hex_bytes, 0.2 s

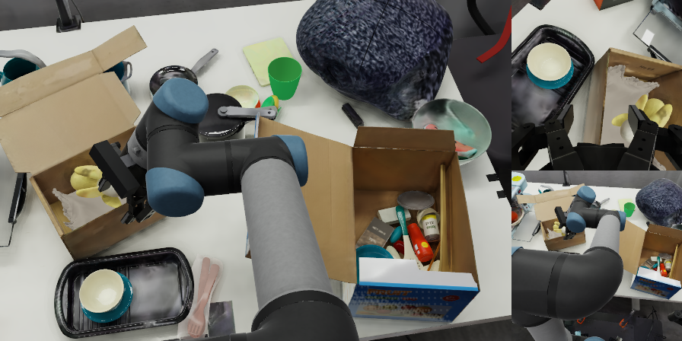R -247 889 509, -50 86 -9, -61 -27 75, 63. Camera 1052, 0 84 54, 100 0 0

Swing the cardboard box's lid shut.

655A187797FE957ADF411
